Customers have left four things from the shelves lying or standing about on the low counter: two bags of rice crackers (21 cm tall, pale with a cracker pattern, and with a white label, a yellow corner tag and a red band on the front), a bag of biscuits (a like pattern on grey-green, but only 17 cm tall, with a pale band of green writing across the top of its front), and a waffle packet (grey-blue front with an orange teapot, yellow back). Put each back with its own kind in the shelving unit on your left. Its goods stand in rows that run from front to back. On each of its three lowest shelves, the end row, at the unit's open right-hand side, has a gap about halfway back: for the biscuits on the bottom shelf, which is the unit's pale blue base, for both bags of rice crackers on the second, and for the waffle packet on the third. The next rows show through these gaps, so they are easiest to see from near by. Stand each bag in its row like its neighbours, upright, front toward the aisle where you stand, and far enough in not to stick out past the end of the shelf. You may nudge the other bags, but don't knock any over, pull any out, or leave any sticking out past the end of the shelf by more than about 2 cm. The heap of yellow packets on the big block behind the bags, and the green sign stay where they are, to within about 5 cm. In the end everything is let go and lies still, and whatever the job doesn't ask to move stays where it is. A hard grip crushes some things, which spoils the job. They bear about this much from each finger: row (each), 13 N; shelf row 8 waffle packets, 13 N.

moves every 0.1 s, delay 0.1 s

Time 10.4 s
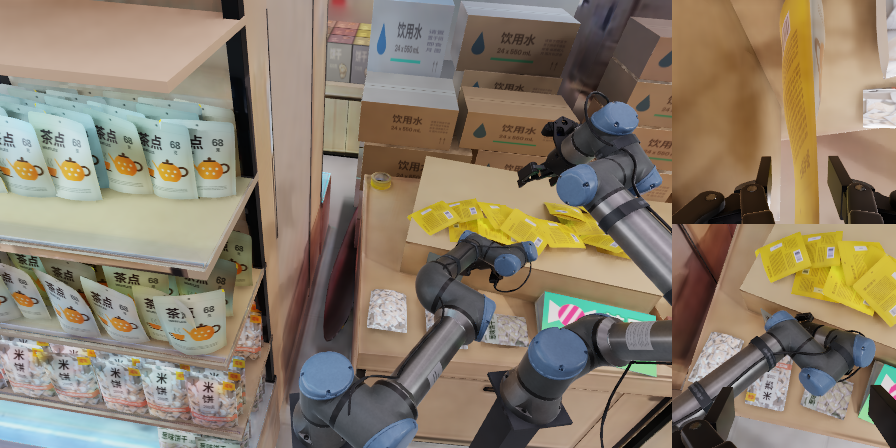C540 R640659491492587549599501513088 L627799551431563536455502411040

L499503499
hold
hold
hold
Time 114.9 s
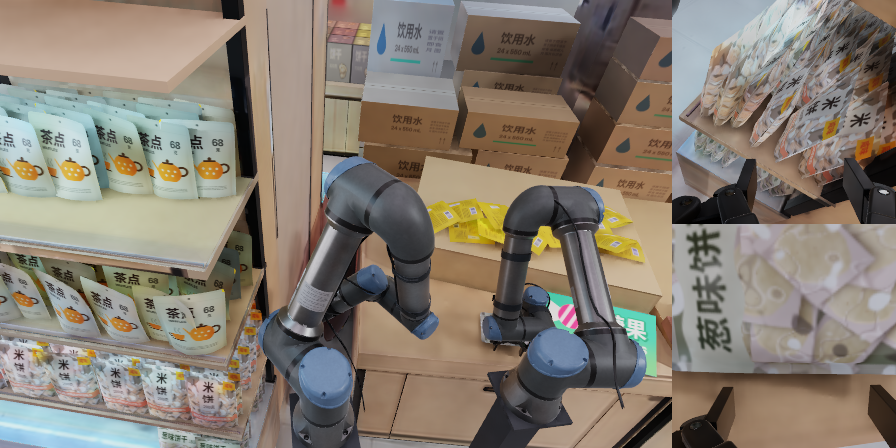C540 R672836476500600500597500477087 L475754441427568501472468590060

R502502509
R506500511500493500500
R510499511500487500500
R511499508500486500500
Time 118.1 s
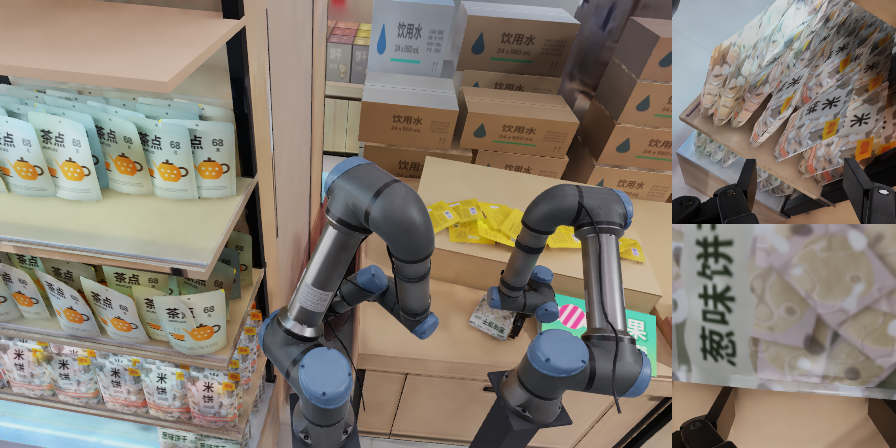C540 R688837504500600500547500588087 L475754441427568501472468590060

R497499514500485500500
R498499513500486500500
R497499513501487500500
R496499513500485500500
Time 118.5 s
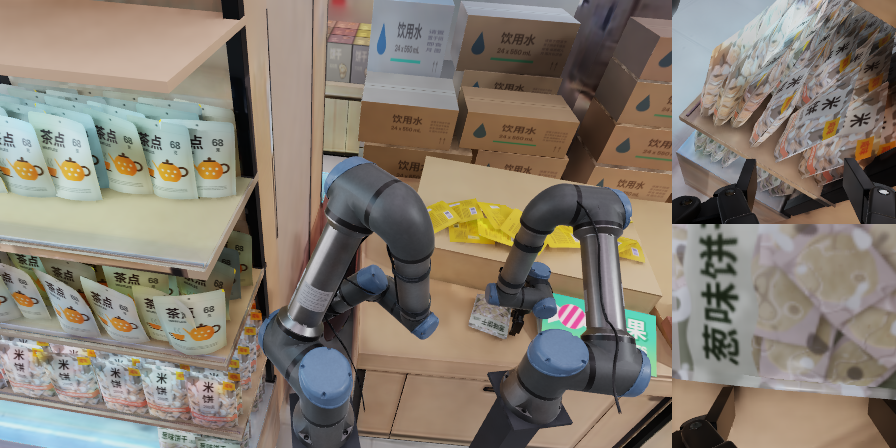C540 R688837508500600500533500594087 L475754441427568501472468590060

R497499512500487500500
R496499511500487500500
R495499513501485500500
R495499512501487500500
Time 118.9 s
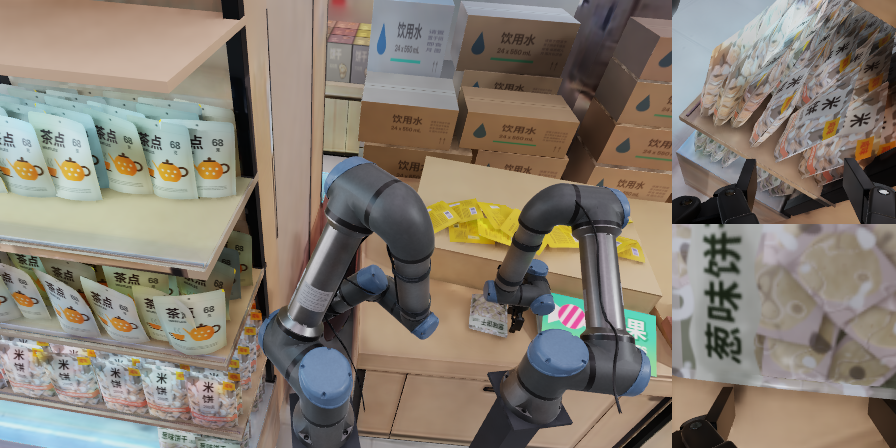C540 R686837512500600500515500599087 L475754441427568501472468590060

R494500511500487500500
R493500511500485500500
R493500510500486500500
R494500509500487500500
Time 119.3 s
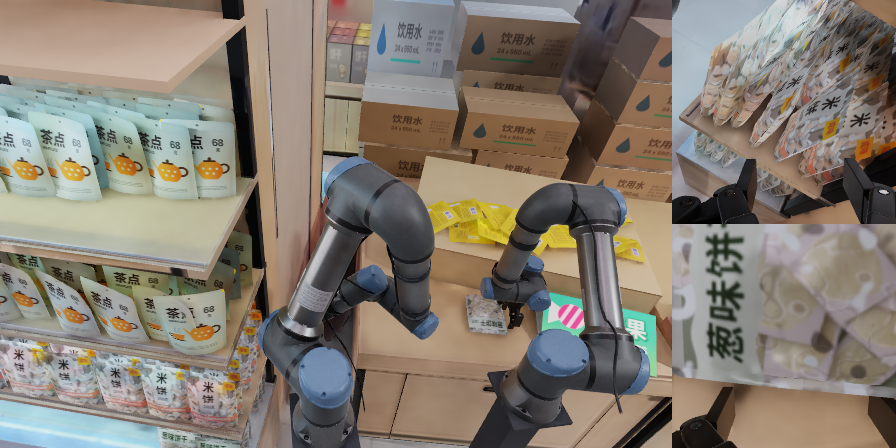C540 R684837516500600500499500600087 L475754441427568501472468590060

R493501509500488500500
R492500509500487500500
R492501507500488500500
R493500507500488500500
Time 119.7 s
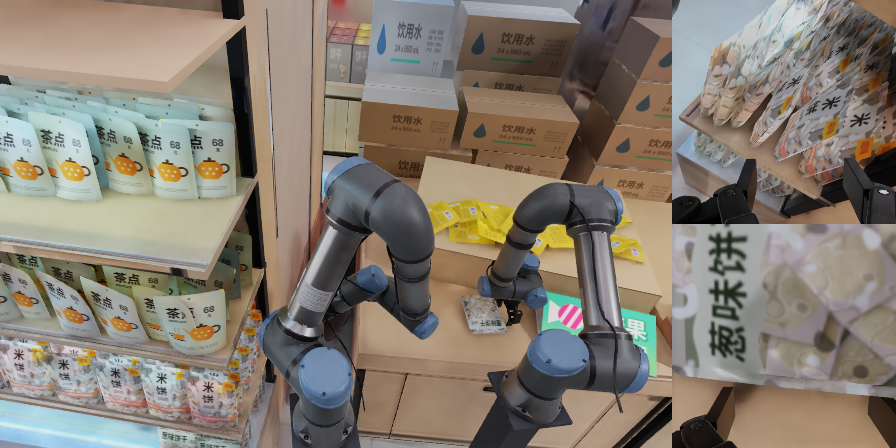C540 R682837518500600500484500599087 L475754441427568501472468590060

R493500508500488500500
R494500506500491500500
R501487505500495501463
R508475505499498502463
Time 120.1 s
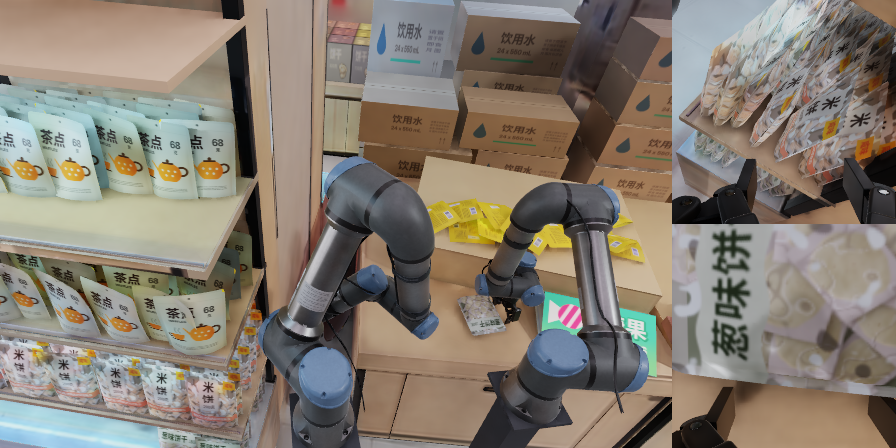C540 R680836521500600500470500595085 L475754441427568501472468590060

R508477504499500502465
R503490503500500501483
hold
hold
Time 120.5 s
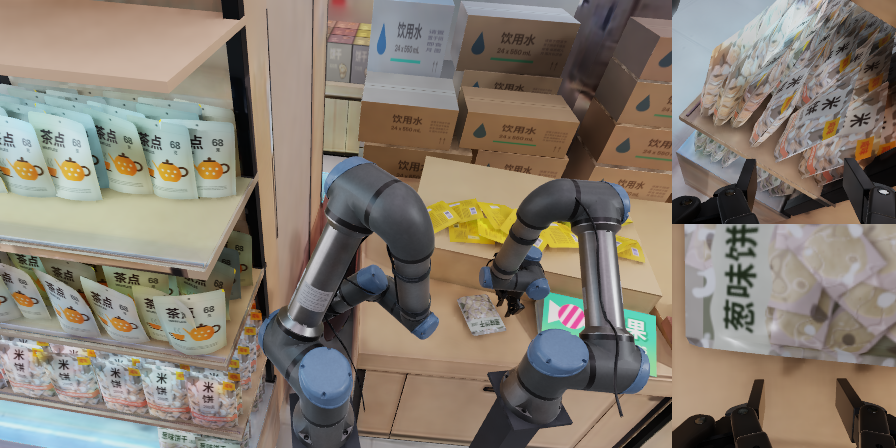C540 R682831522498600499470500595050 L475754441427568501472468590060

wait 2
L503504501501498498500
L512514504505495495500
L526529509509491490500
L541544515514486485500
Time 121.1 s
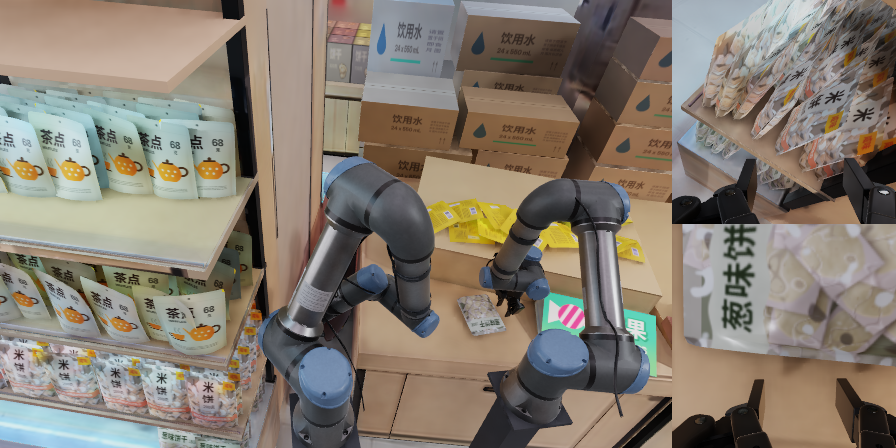C540 R682830522498600499470500595050 L478757442429571501467466588060

L557557522517482479500
L572567529519477475500
L587573536519474471500
L601576544519471467500
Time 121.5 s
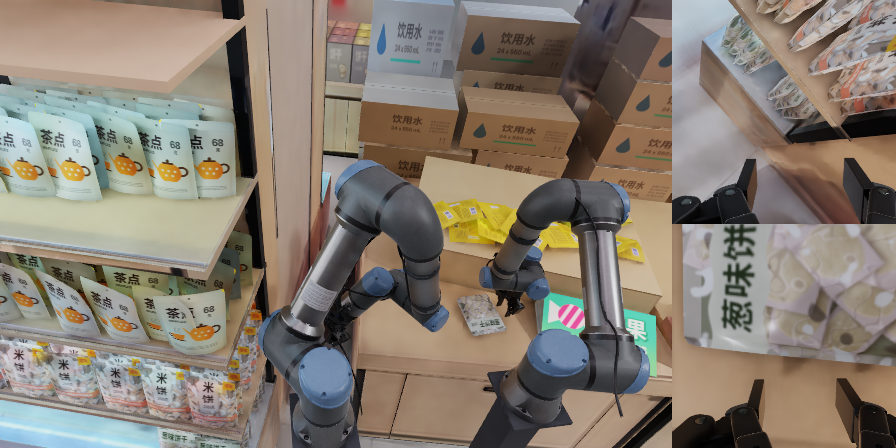C540 R682830522498600499470500595050 L500778450451587504438462569060

L612575551518469463500
L622571558515469461500
L628564563512470459500
L632554566509472457500
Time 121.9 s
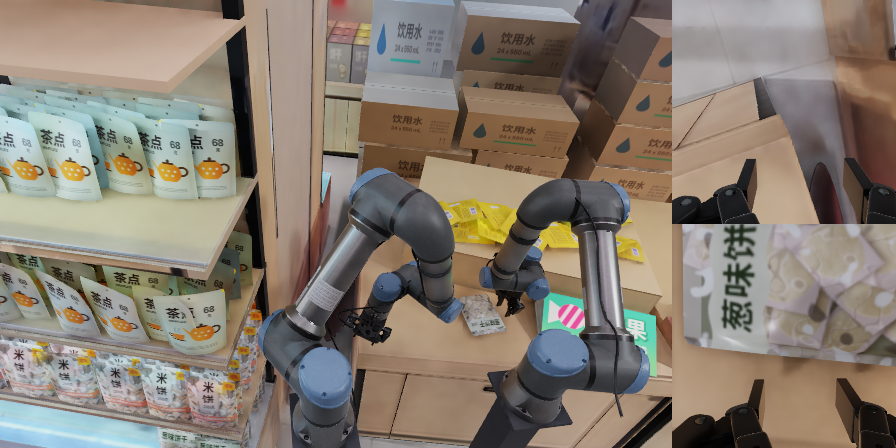C540 R682830522498600499470500595050 L543805469493599512406490532060

L631542566506474456500
L627530564503477457500
L619519560500481458500
L608509554498485460500
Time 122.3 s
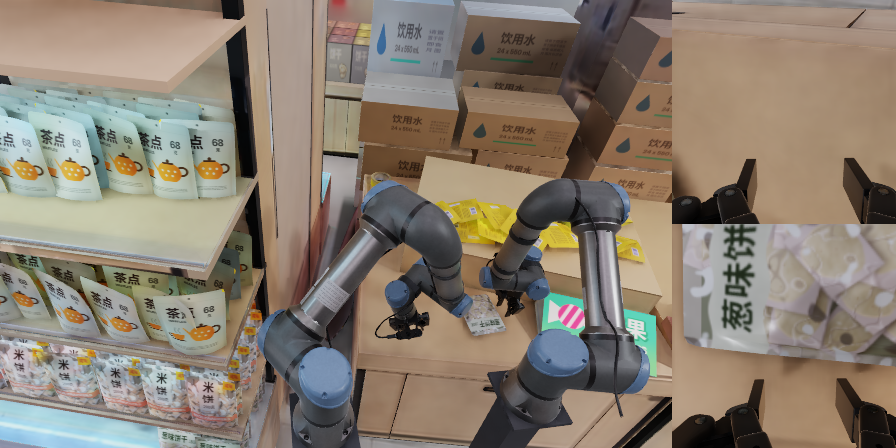C540 R682830522498600499470500595050 L597821494546585526412548499060

L595501547497489464500
L581496539496493468500
L566493532496496473500
L551493524496498478500
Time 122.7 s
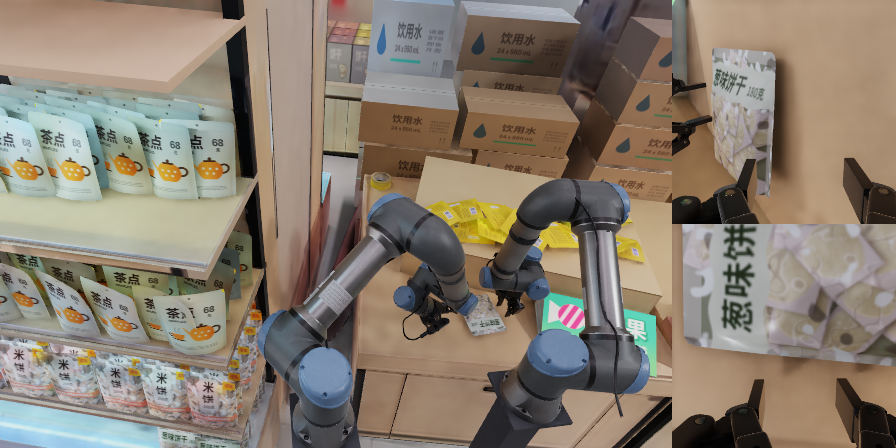C540 R682830522498600499470500595050 L626821508572563528438577488060

L536494517497499484500
L521496510498499490500
L508498505500500496500
L501500502
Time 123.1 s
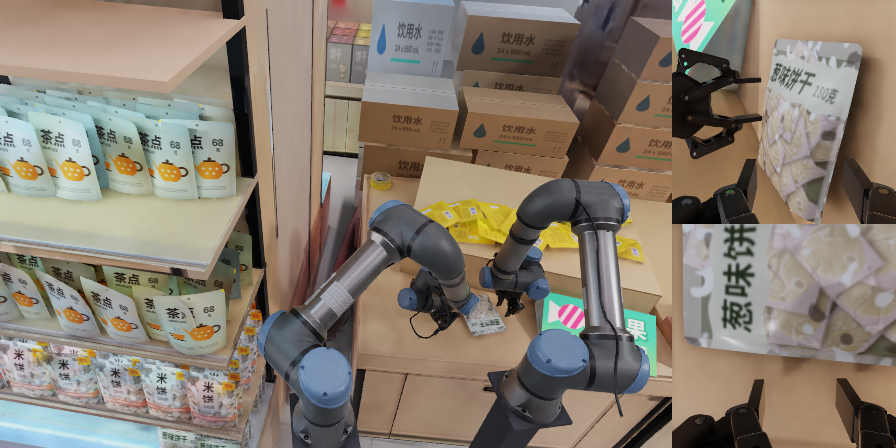C540 R682830522498600499470500595050 L639818514583549528454587484060

hold
hold
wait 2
R498497501500502500500 L501503500
R496493502500503501500 L503505500
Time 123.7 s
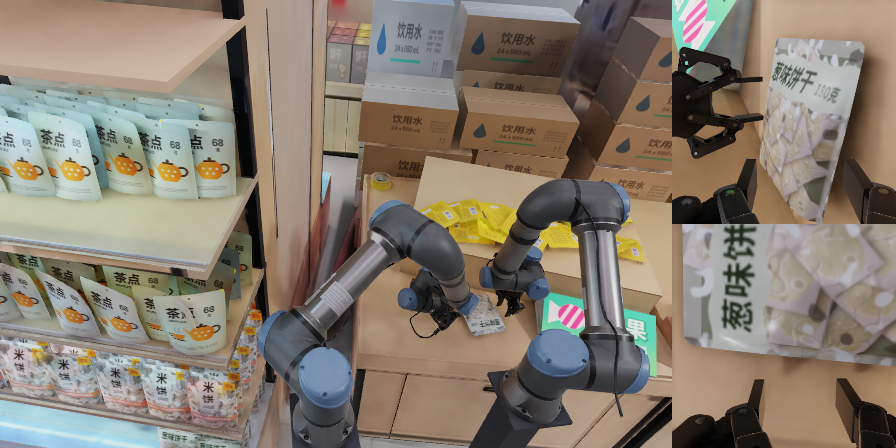C540 R682830522498600499470500595050 L639819514583549528454587485060

R493491502499504501500 L504508500
R493490503499504502500 L505508499500499500500
R493491503499504501500 L505508499
R494490504500504502500 L505507499
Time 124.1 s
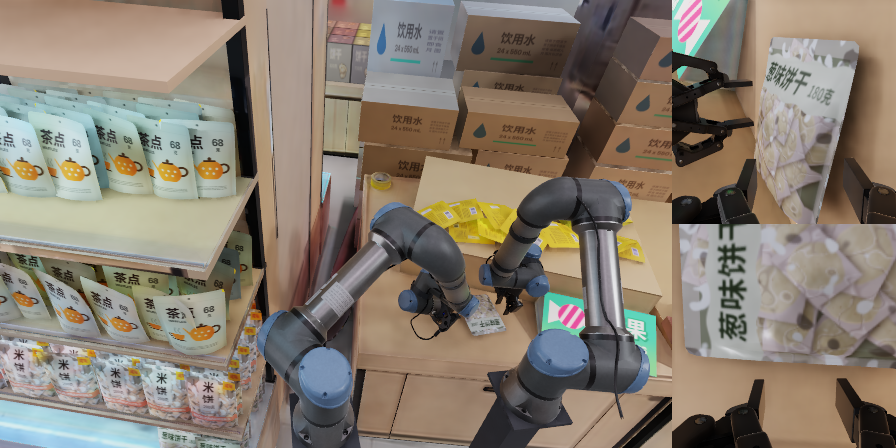C540 R680828522496600499475500597050 L640821514583549528454587485060

R495492503500504501500 L504507500
R493496501 L504507500
R491500499 L504507500
R489502498 L504508500
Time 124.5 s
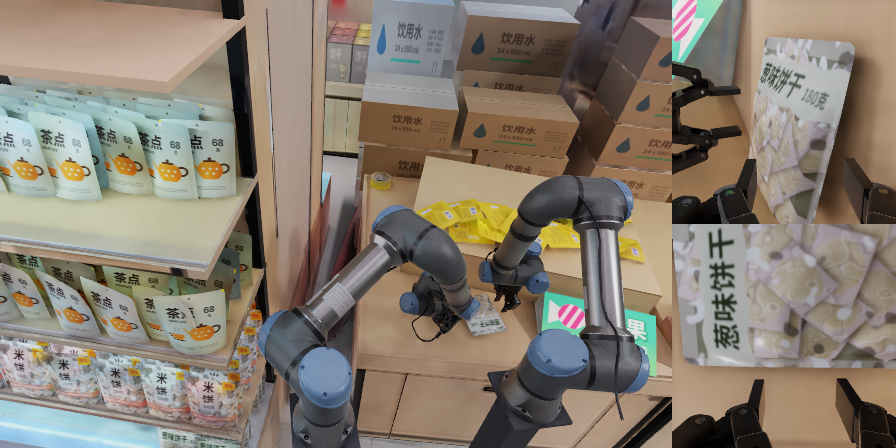C540 R677825523495600499479500598050 L641824514583549528454587484060

R489502497 L504508500
R490503497 L504508500
R494506498 L504504500
R498510499 L504502500
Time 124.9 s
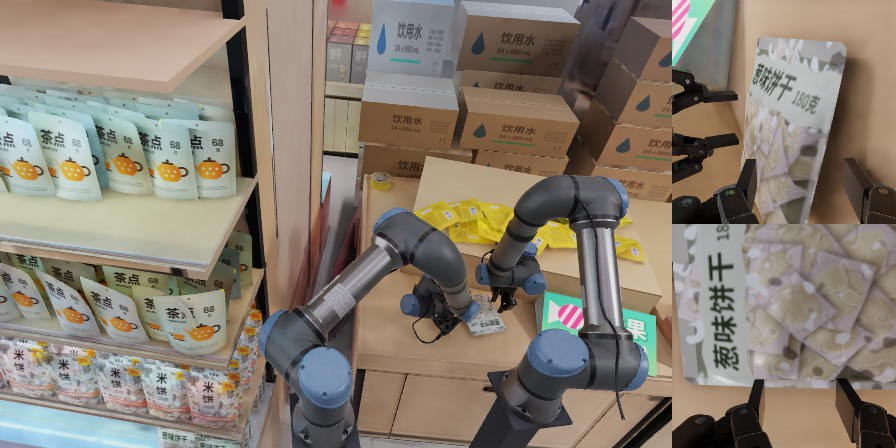C540 R674826522495600499479500598050 L643827514583549528454587484060

R500511500 L504500500
R500507500 L504500500
R500503499 L504500500
L507500500
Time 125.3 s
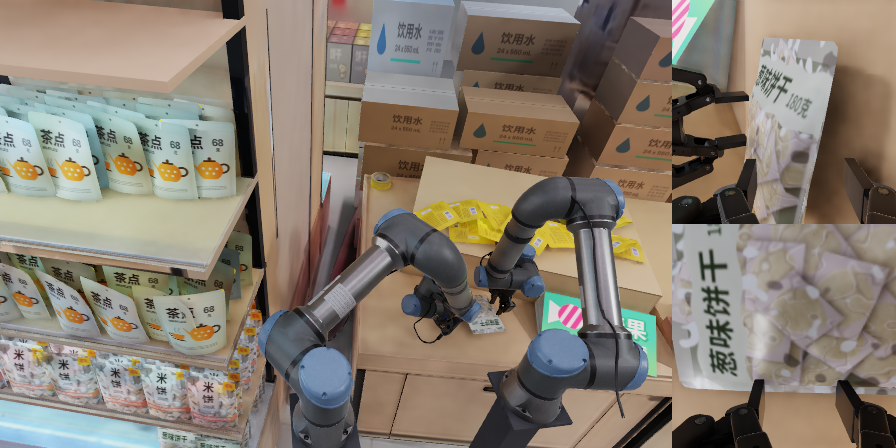C540 R674829523495600499479500598050 L644827515583549528454587484060

L510501501
L512500501
L511501502
L511500501
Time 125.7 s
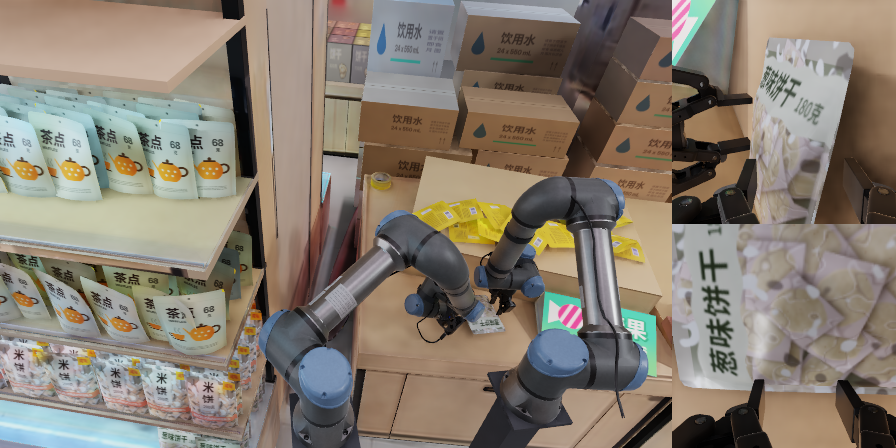C540 R674829522495600499479500598050 L647827515583549528454587484060

L509501501
R500496500 L506500500
R501492500 L502500500
R502490501
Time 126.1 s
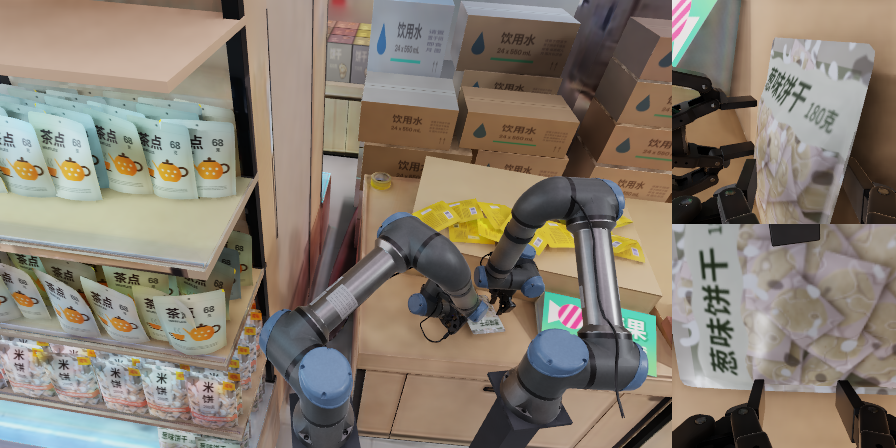C540 R674828522495600499479500598050 L649827516583549528454587484060

R505493503
R508498503501500499500
R511500504501500498500
R511501504
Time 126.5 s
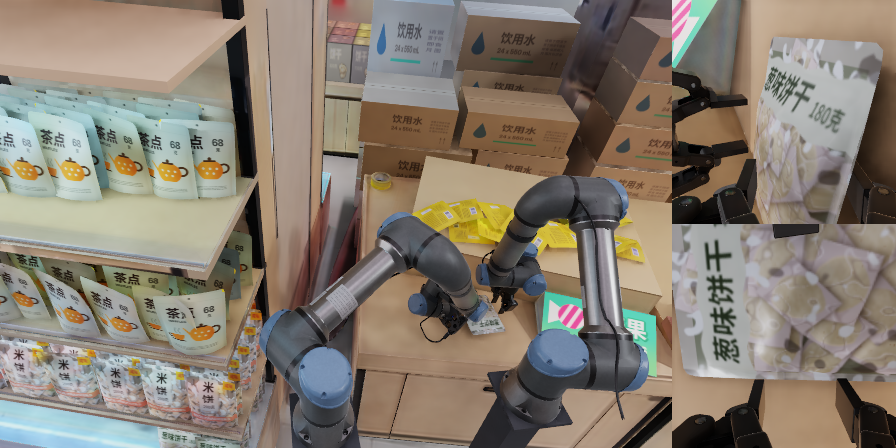C540 R675827522496600499479500598050 L649827516583549528454587484060

R511502504501500498500
R509502503
R505505502
R501507501
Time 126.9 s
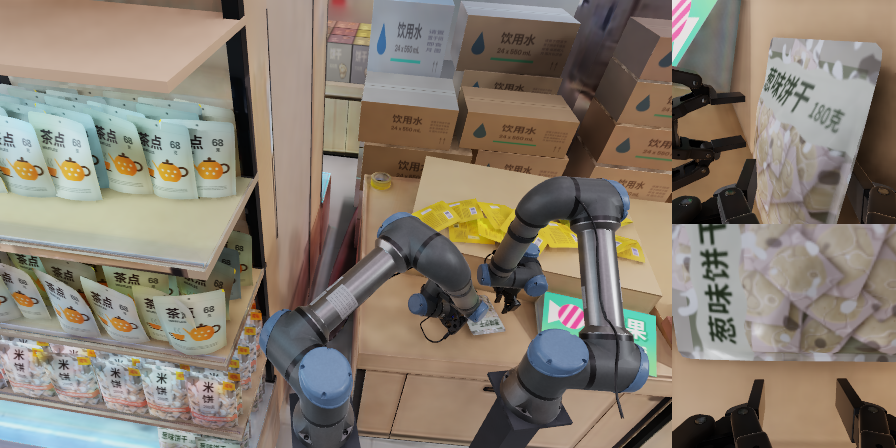C540 R679828523498600500479500598050 L649827516583549528454587484060

R498510500
R498510501
R498509501
R496506500500500501500 L501499500500500499500
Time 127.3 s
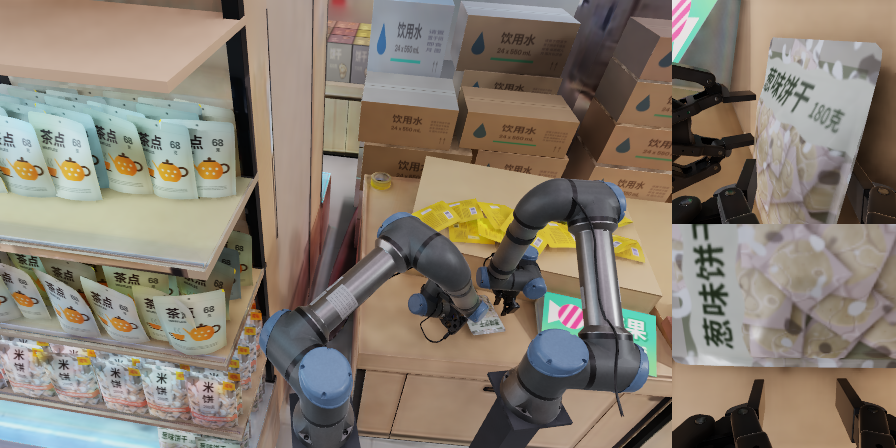C540 R679832523498600500479500598050 L649827516583549528454587484060

R493504499499500503500
R491503499499501504500 L501498500500500498500
R492503499499501504500
R493503498499501504500 L500499500501500498500
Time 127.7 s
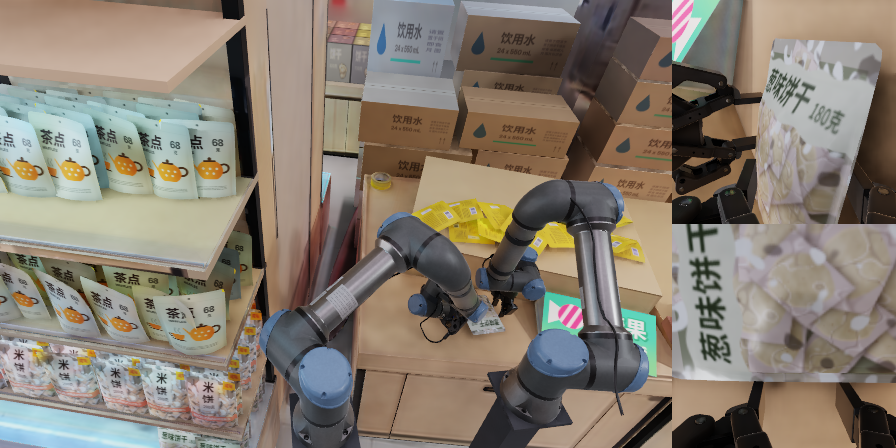C540 R676833523494600499480500598050 L650827515583548528455588484060

R494502499499500504500 L500498501
R494502499499500503500 L500498501501500498500
R496501500
R496501499500501502500
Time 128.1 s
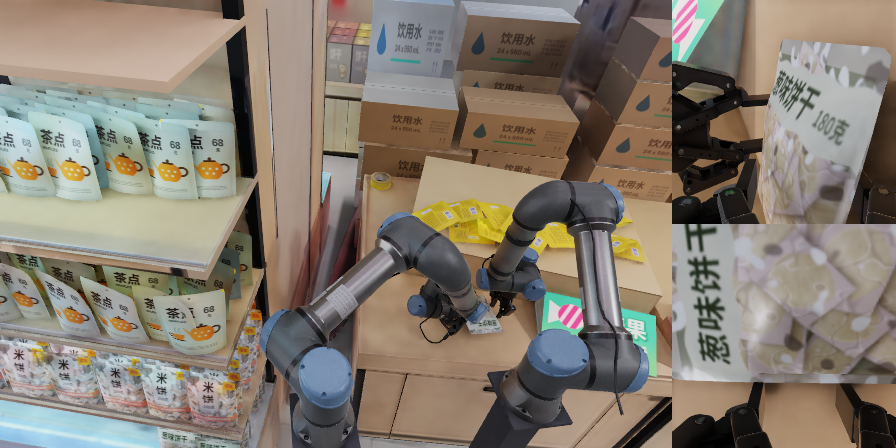C540 R674834522490600498480500598050 L650826515584546529457589485060

R496500499500501503500 L500499501500500499500
R495500499500501504500 L501499501501500498500
R496500500499500503500 L502498500
R496500500499500503500
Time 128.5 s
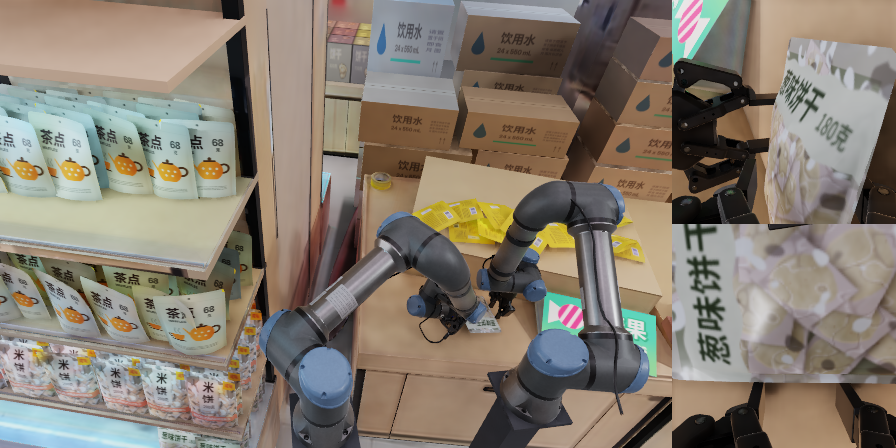C540 R673834522487599498481500598050 L650825516585545529458590486060

R496500500 L501500499500500499500
R497500499500500503500
R497500500 L502499500
R497500500500500503500 L502500500500500499500
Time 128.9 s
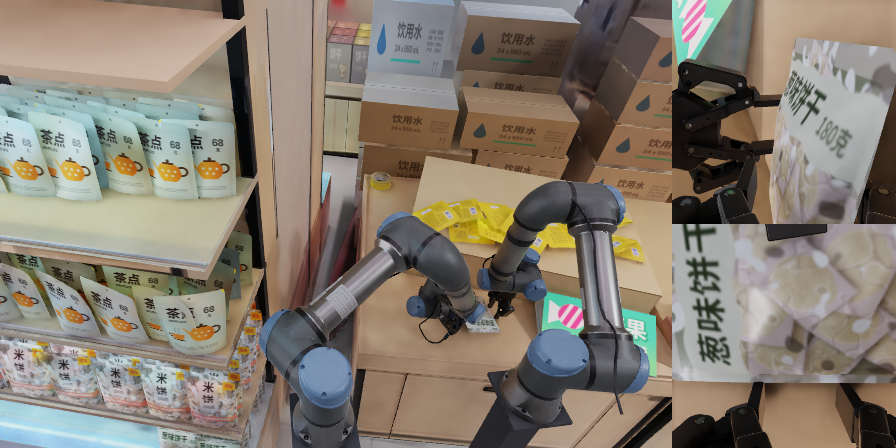C540 R672834521484599497481500598050 L650825516585543529459590486060

R497500500
R496500500499500503500 L502499500501500498500
R497500499
R496500499499500503500 L501501499
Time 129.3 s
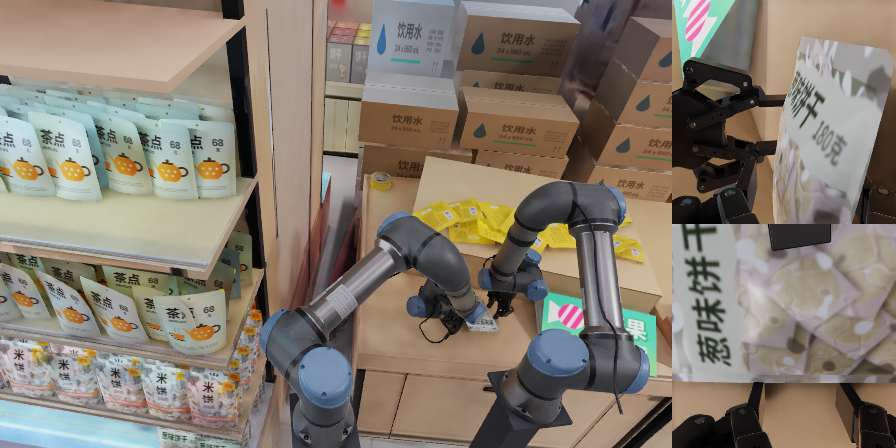C540 R671834521481598496481500598050 L651825516586542530460591486060

R497500499 L501501499
R497500500500501502500 L502500499500500499500
R498500500
hold
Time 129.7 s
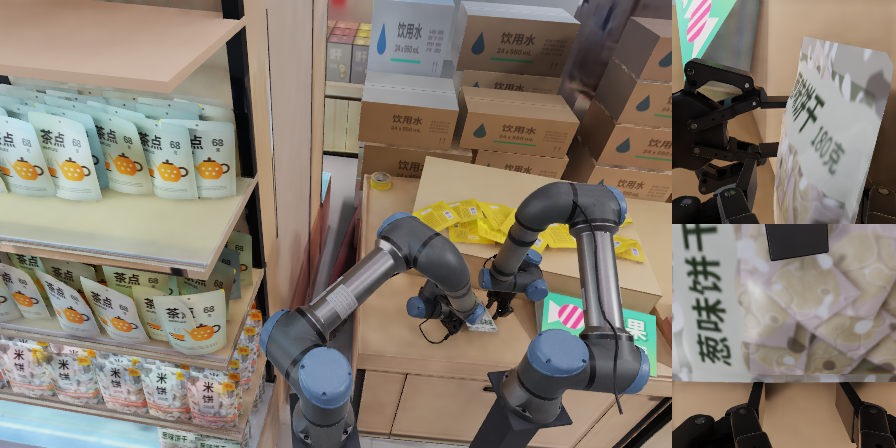C540 R670834521479598496482500598050 L651825516586541530461591486060

hold
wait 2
L500500500506503502500
L500500500511505503500
L500500500509504503476
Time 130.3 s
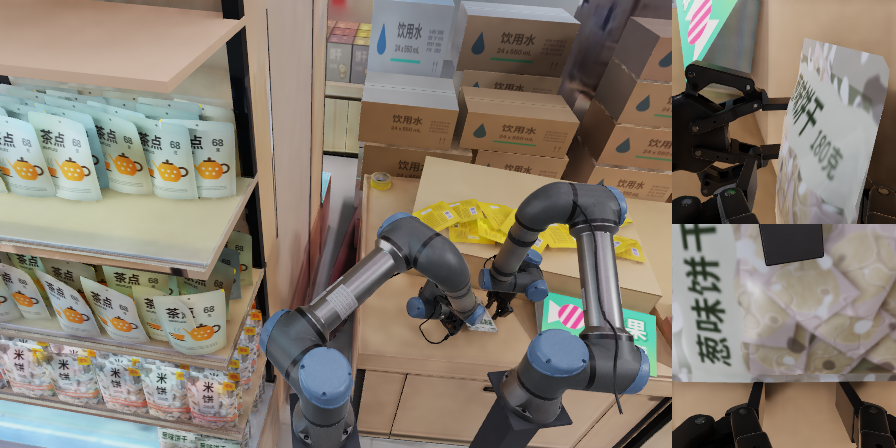C540 R669834521479598496482500598050 L651825516586541529459591494060

L500499500504502501476
L500499500500500500478
L500498501500500500494
L500498501
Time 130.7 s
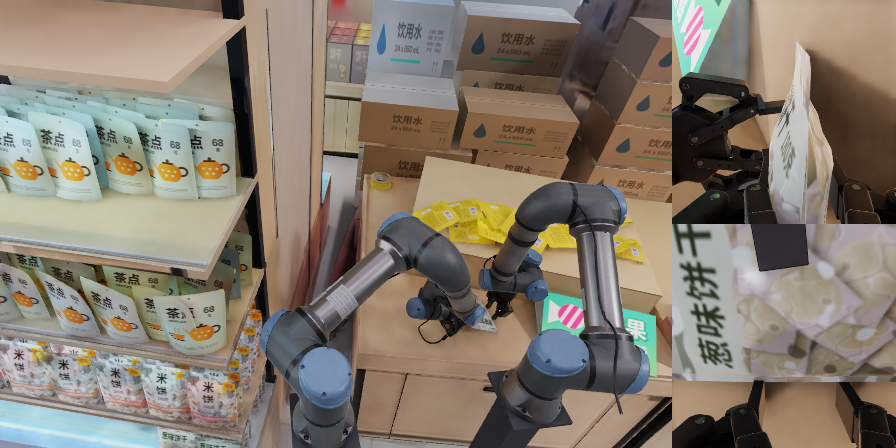C540 R669834521479598496482500598050 L651825516586541529458591497036

L500498501
L501497502
L501498502
L501498501
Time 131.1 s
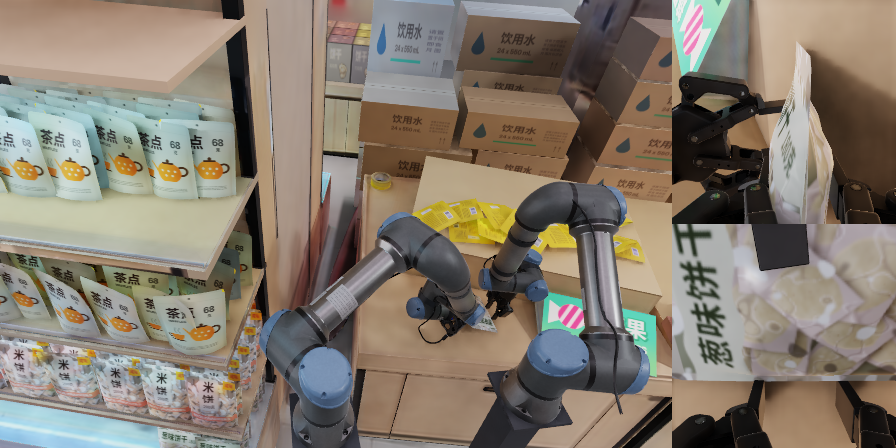C540 R669834521479598496482500598050 L651825516586541529458591497036

hold
hold
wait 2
L500500500500500500508
L500500500500500500508
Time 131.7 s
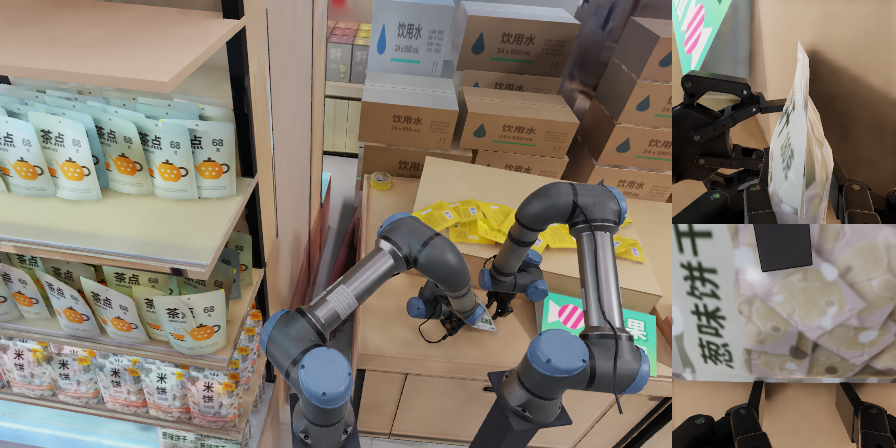C540 R669834521479598496482500598050 L651824516586541530458591497037

L500500500500500500507
hold
hold
hold
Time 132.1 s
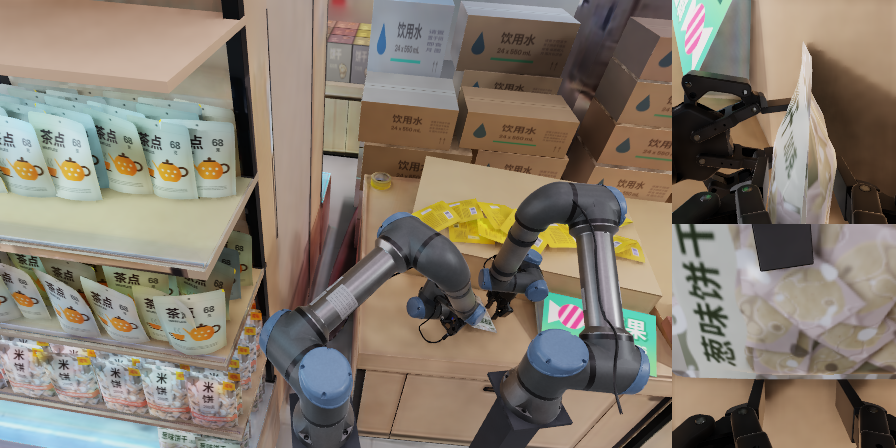C540 R669834521479598496482500598050 L651824516586541530458591497044

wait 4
L499501500500500500491
L499502500500500500491
L500502500500500500492
hold
R503494501 L499501500
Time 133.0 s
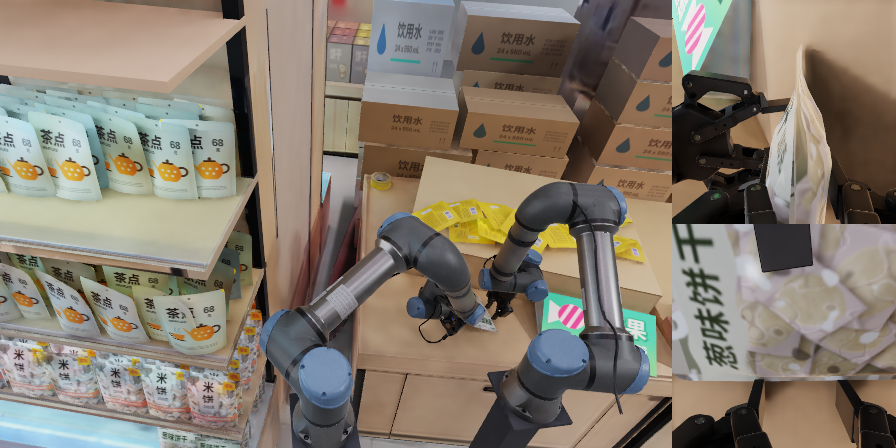C540 R669834521479598496482500598050 L651824516586541530458591497036

R505489502 L498500499
R507485503 L498499499
R507486502 L499497500
R507487502 L499496501
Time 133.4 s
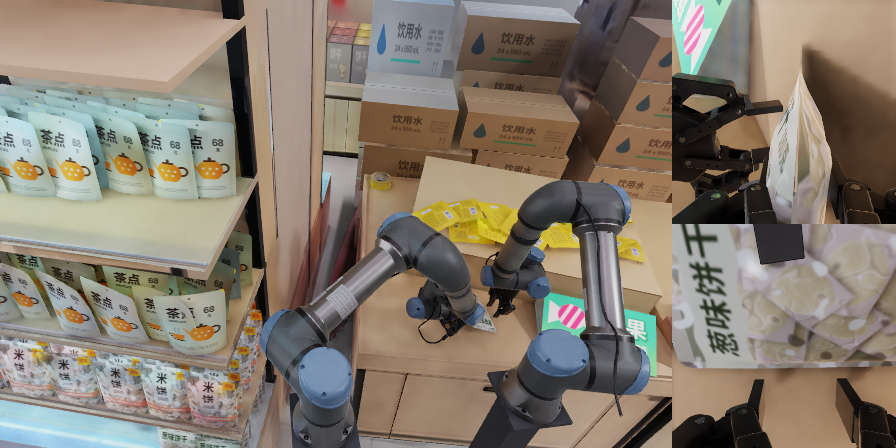C540 R671831521479598496482500598050 L651824516586541529458591497036

R506490501 L499497501
R510477503 L495488500
R515462504 L492477499
R512468504 L493480499
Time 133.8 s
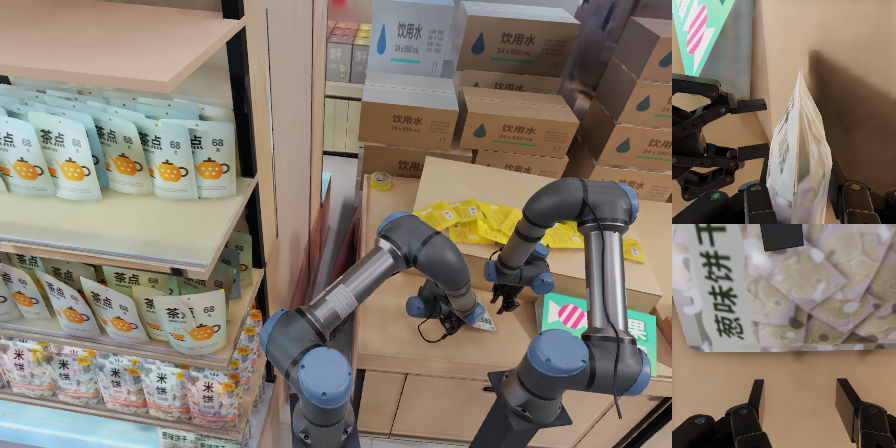C540 R674824522479598496482500598050 L650822515586541529458591497036

R505486501 L497491500
hold
hold
hold
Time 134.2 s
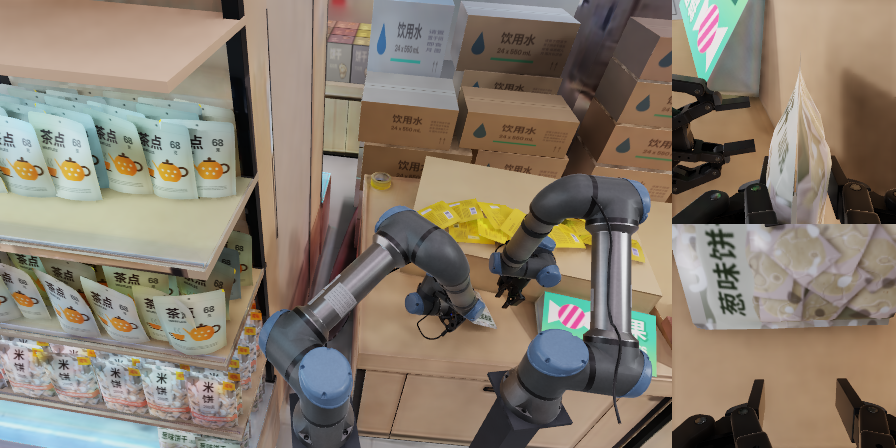C540 R676819522479598496482500598050 L649818515586541530458591497036

hold
L494492499501496507500
L487484498501491513500
L480475496502488518500
L476473495503489518500
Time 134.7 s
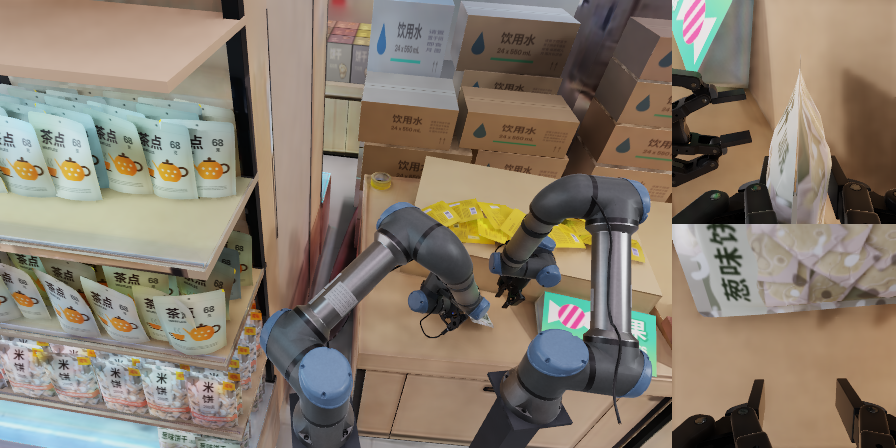C540 R676818523479598496482500598050 L645815515579549536449586494036

L471471494504490519500
L468470493505491519500
L464467491505491519500
L462465490506492519500
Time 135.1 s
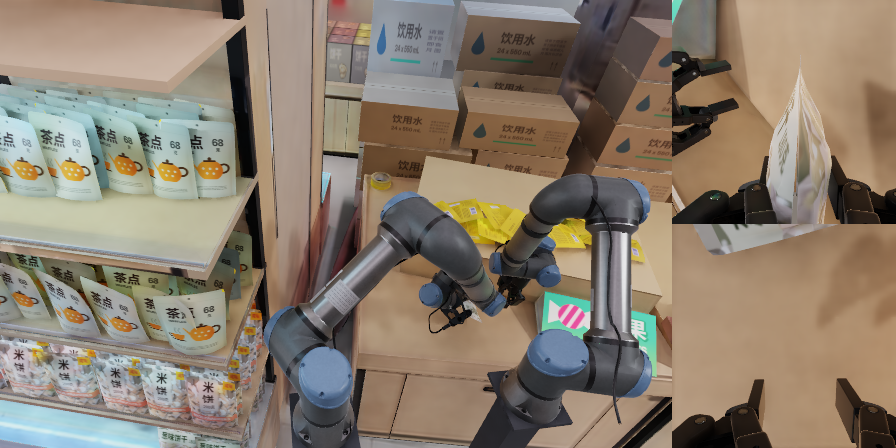C540 R676818523479598496482500598050 L634805513560564548431572491036

L459462489506492519500
L457461490507493519500
L456458489507494519500
L455456489508495519500
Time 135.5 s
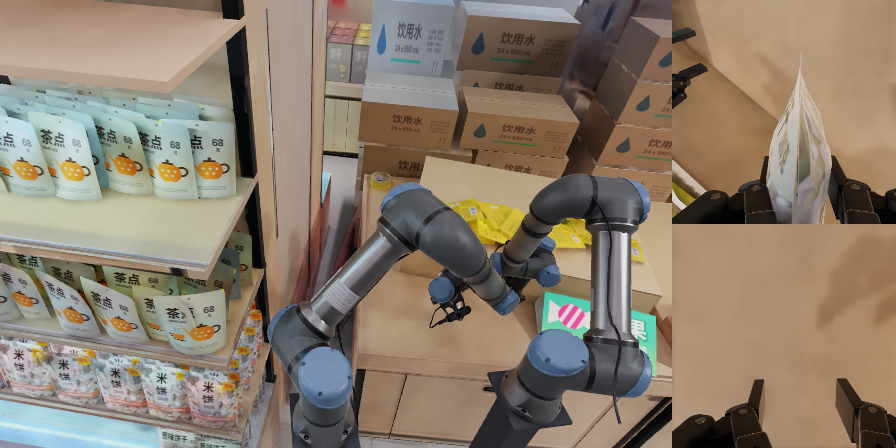C540 R676819523479598496482500598050 L618792510538572559416553488036

L456454489508496519500
L456453490509496518500
L474469494505498511500
L489486497502499505500
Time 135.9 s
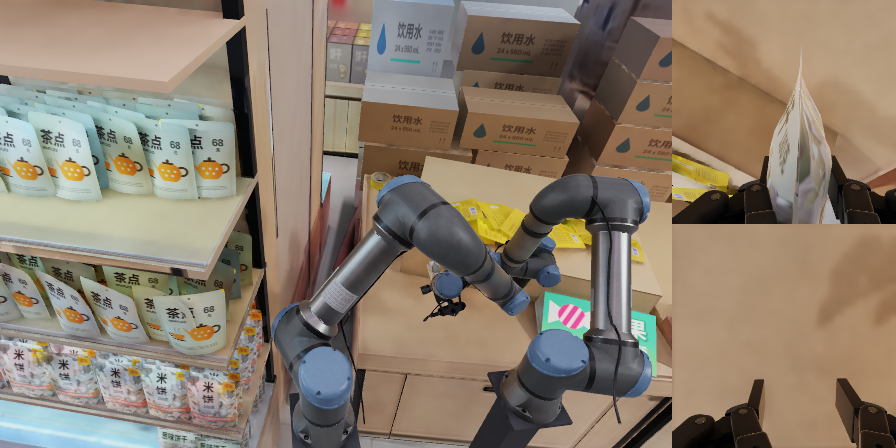C540 R676819522479598496482500598050 L602775507518572568407534488036

hold
hold
hold
hold
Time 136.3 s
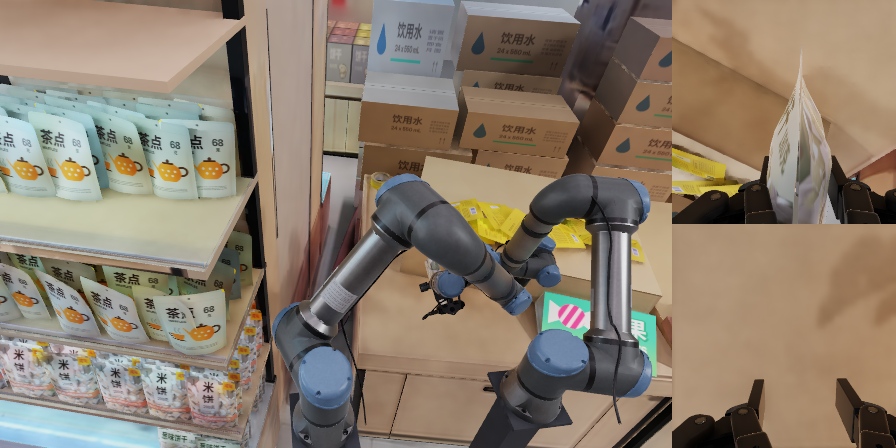C540 R676819523479598496482500598050 L601774506516571568406532488036

L493509498500501504500
L474529494498503516500
L445555487496506533500
L416572480492510549500
L394576474488515560500
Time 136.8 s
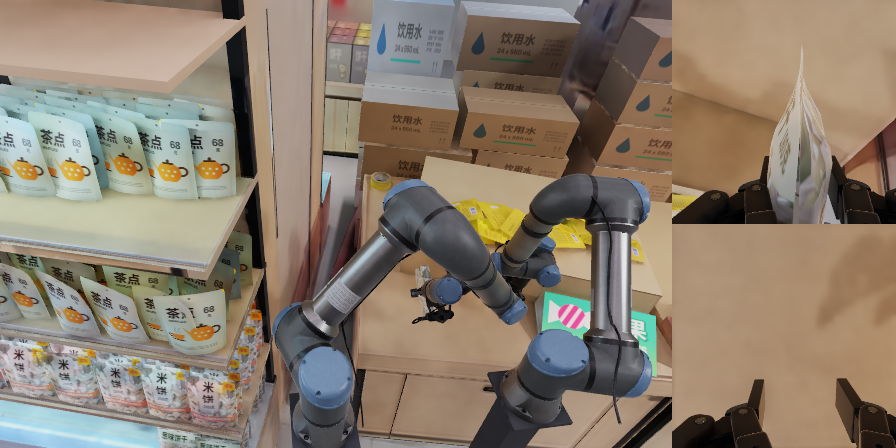C540 R676819523479598496482500598050 L584790503494576565400497494036

L379569469482520568500
L374555468478523573500
L379538469473524574500
L393522473471524571500
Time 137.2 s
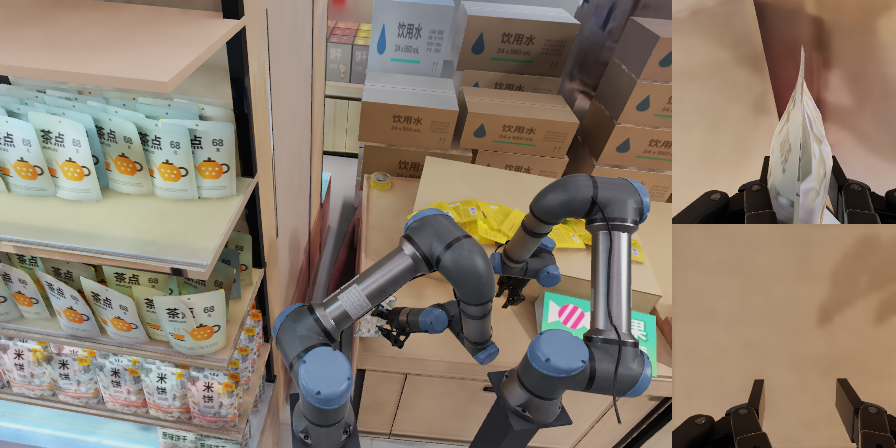C540 R676819523479598496482500598050 L539811492444561556443423529036

L412511479470521564500
L432504484472518554500
L453501490476513541500
L472500494484508526500
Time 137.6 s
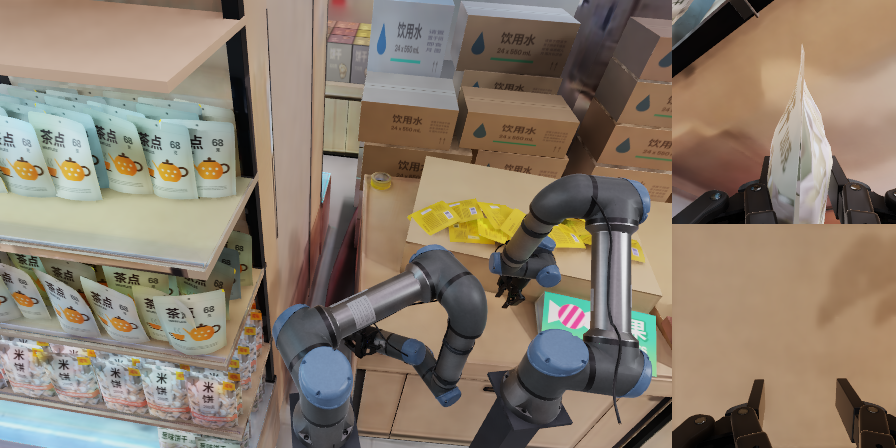C540 R676819523479598496482500598050 L512814486423531556515423563036

L488500498493503512500
L497500499499501503500
hold
hold
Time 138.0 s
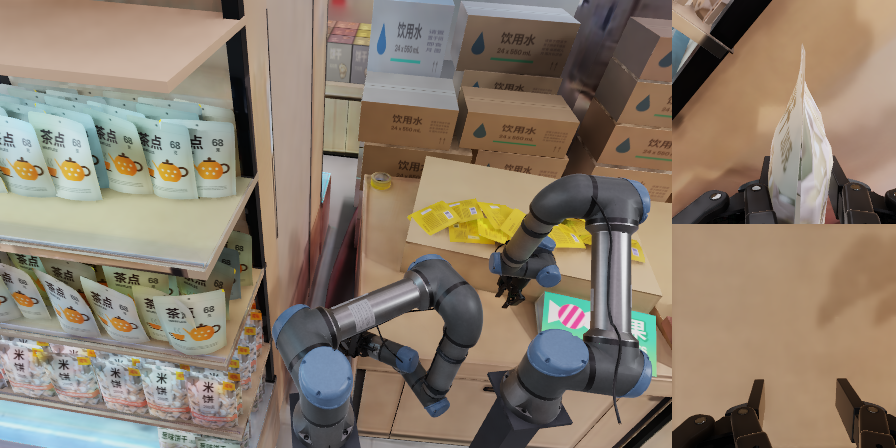C540 R676819523479598496482500598050 L509814485422526557524429566036

hold
hold
L499508495497499502500
L494530480490497505500
L485558457480493511500
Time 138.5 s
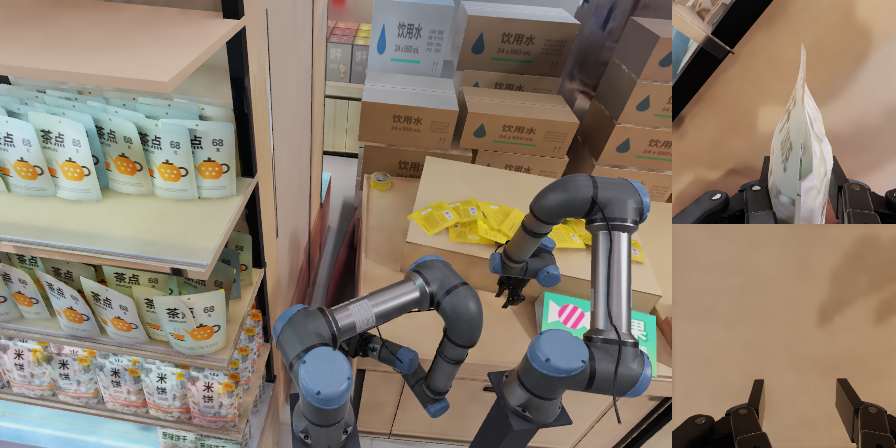C540 R676819523479598496482500598050 L509816484421527555525431568036

L474579435471490516500
L461586418467487519500
L450582409466485520500
L443569408468484520500
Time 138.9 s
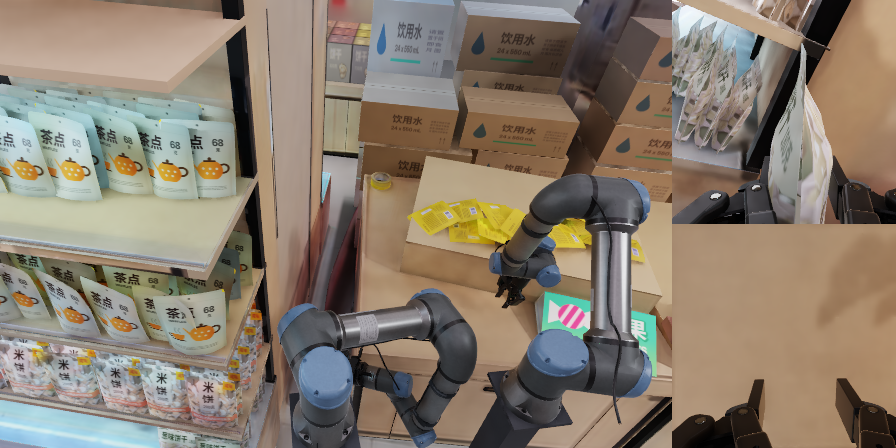C540 R676819522479598496482500598050 L498844460410525535525464590036

L443553416472485519500
L451536432478487515500
L467521457486491510500
L485508481494496504500
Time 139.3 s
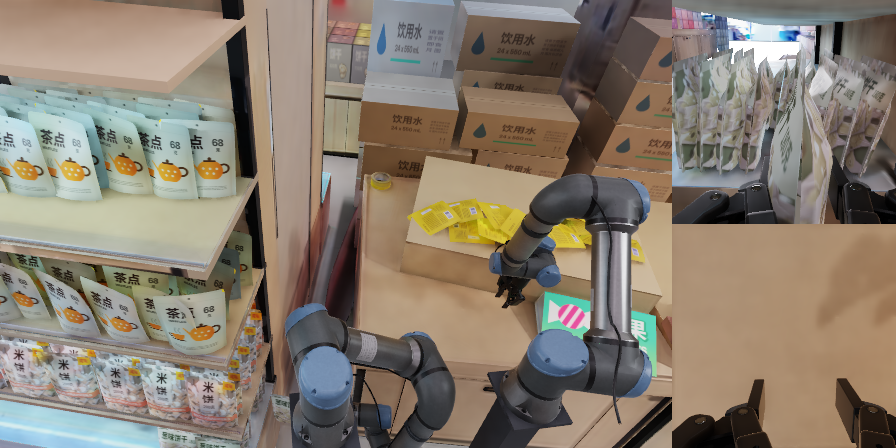C540 R676819522479598496482500598050 L477863430401510509510502600036

L496502495
hold
hold
hold
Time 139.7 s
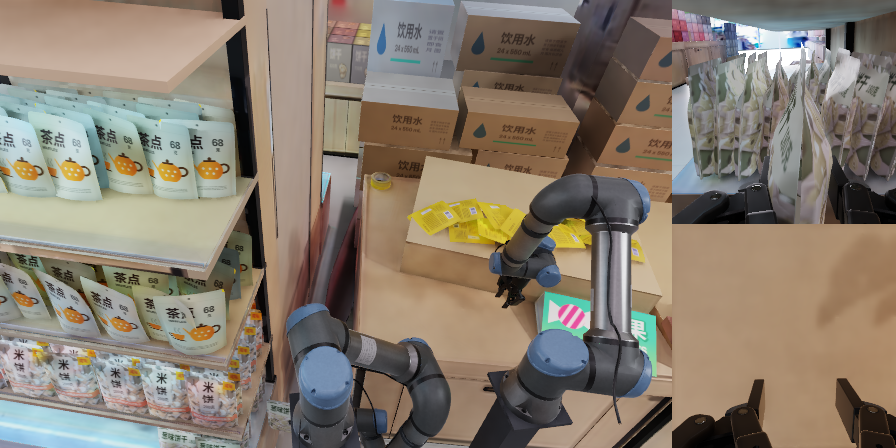C540 R676819522479598496482500598050 L476864429401510509509503600036

hold
L494501501
L488502502
L483502503
L483501502
L483501502
L482501501
